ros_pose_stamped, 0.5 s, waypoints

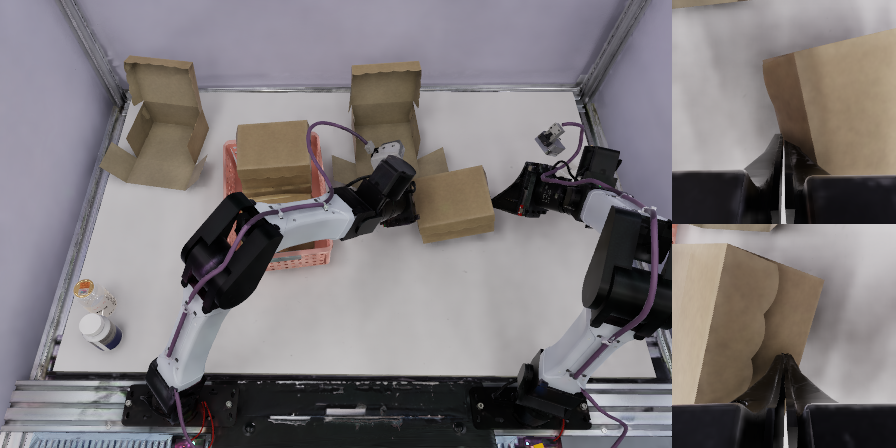R 384 -286 87, 58 65 -49, 34 -73 -59, 1. L 377 -122 56, 60 -48 -65, -14 -86 50, 1. Camera -175 11 956, 50 2 -87, 1 -100 -2
right_pose: {position: {x: 0.3836, y: -0.2858, z: 0.0869}, orientation: {x: -0.861, y: -0.046, z: -0.356, w: 0.361}}
right_gripper: {position: 0.0008}
left_pose: {position: {x: 0.3769, y: -0.1225, z: 0.0558}, orientation: {x: 0.907, y: 0.017, z: 0.324, w: 0.268}}
left_gripper: {position: 0.0012}

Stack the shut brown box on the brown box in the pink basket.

right_pose: {position: {x: 0.3831, y: -0.2105, z: 0.1714}, orientation: {x: -0.861, y: -0.033, z: -0.338, w: 0.379}}
right_gripper: {position: 0.0019}
left_pose: {position: {x: 0.3741, y: -0.0738, z: 0.1768}, orientation: {x: 0.885, y: 0.000, z: 0.332, w: 0.326}}
left_gripper: {position: 0.0028}
